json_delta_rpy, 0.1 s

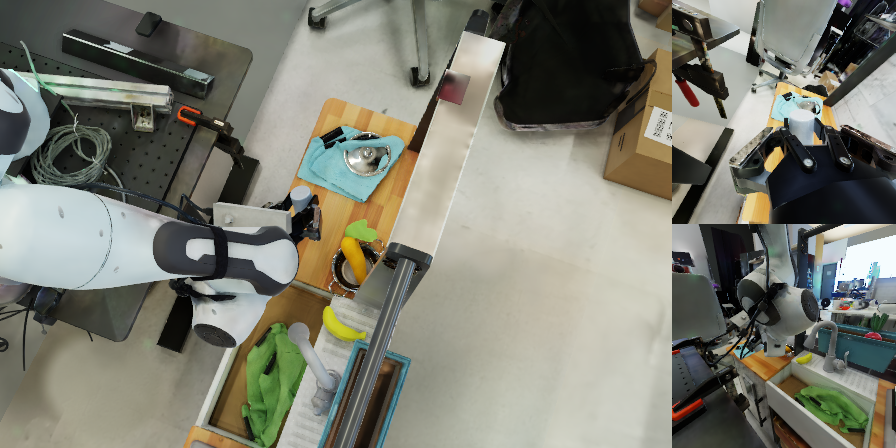R 524 87 108, 2 85 -53, 94 17 31, 42. Camera 704 -201 1215, -9 23 -97, 93 38 0

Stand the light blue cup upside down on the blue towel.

{"arm": {"position": {"x": -2.5, "y": 10.7, "z": 0.5}, "rotation": {"roll": 2.0, "pitch": 1.4, "yaw": -1.2}, "grip": 0.03}}
